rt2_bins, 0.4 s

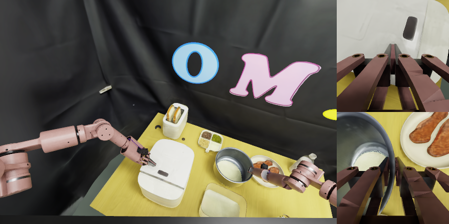R 451 -456 120, 53 -3 -84, -41 -88 -23, 10. L 438 77 223, -6 -57 -82, -99 11 0, 0. Base. Camera 60 -1 975, 70 0 -71, 1 -100 0

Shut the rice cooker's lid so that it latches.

0 128 128 125 128 128 128 255 127 128 124 128 128 128 255 128 128 128
